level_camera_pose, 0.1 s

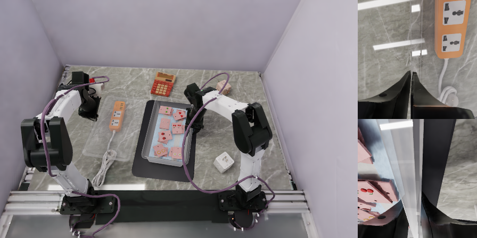R 105 878 485, -15 99 0, 98 15 -14, 13. L -316 837 525, 6 93 35, 99 -1 -14, 2. Camera 933, 6 84 54, 100 -7 0
R526720371485599500598515486013 L421709381506593535599499486002

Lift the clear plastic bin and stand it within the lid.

R526720371484599501598516486013 L421709381506593535599499486000
